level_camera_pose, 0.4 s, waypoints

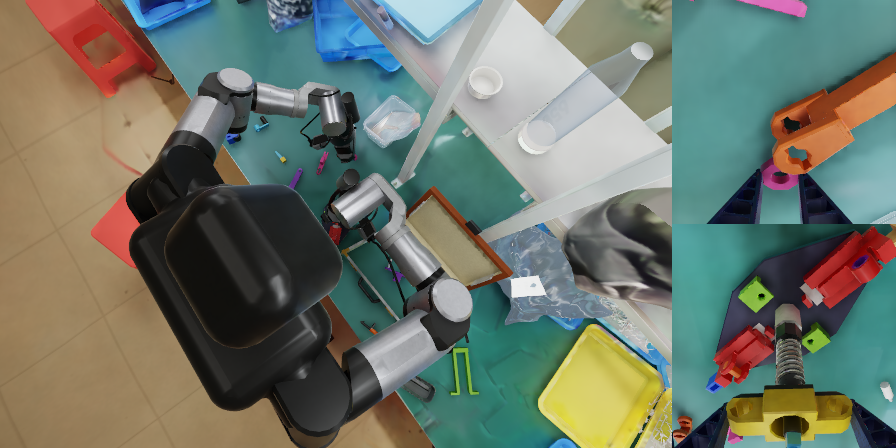R 7 913 263, -12 98 17, -80 1 -60, 72. L 56 1032 487, 21 98 -2, 9 0 100, 23. Camera 1044, 0 97 23, 100 0 0
R502728316488598517420501440072 L514758372521598498509500600023

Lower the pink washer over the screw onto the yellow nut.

R502730316488598516420500440031 L514758372521598498509500600000
